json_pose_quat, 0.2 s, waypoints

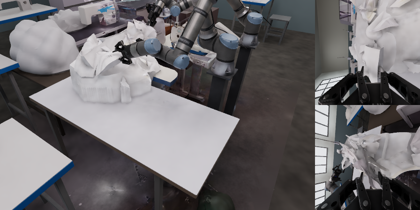R 661 233 292, 0 78 -62, 18 -61 -77, 52. L 516 756 279, 91 -3 -41, -41 -5 -91, 45. Camera -351 1600 810, 44 -66 -61, -83 -56 1
{"right": {"position": [0.661, 0.233, 0.292], "rotation": [0.432, -0.898, -0.081, -0.038], "gripper": 0.052}, "left": {"position": [0.516, 0.756, 0.279], "rotation": [0.367, -0.600, 0.585, -0.403], "gripper": 0.045}}

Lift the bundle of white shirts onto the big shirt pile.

{"right": {"position": [0.660, 0.233, 0.288], "rotation": [0.430, -0.898, -0.081, -0.036], "gripper": 0.023}, "left": {"position": [0.514, 0.756, 0.271], "rotation": [0.369, -0.600, 0.584, -0.404], "gripper": 0.021}}
